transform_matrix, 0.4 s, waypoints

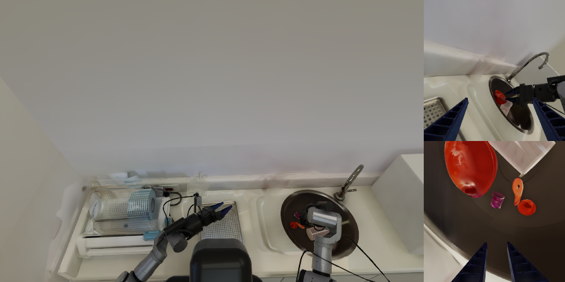R 458 -491 17, 45 -10 -89, -72 55 -43, 28. L 437 -66 196, 57 -82 -2, -58 -42 70, 89. Camera -86 -21 1191, 69 1 -72, -2 -100 -3
right matrix: -0.529 -0.717 0.453 0.458 -0.829 0.550 -0.098 -0.491 -0.179 -0.428 -0.886 0.017; gripper: 0.028
left matrix: 0.587 -0.577 0.568 0.437 0.385 -0.418 -0.823 -0.066 0.712 0.702 -0.024 0.196; gripper: 0.089

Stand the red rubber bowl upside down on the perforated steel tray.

right matrix: -0.766 -0.571 0.297 0.450 -0.623 0.772 -0.123 -0.554 -0.159 -0.279 -0.947 -0.040; gripper: 0.030
left matrix: 0.588 -0.576 0.568 0.437 0.384 -0.419 -0.823 -0.066 0.712 0.702 -0.026 0.196; gripper: 0.088
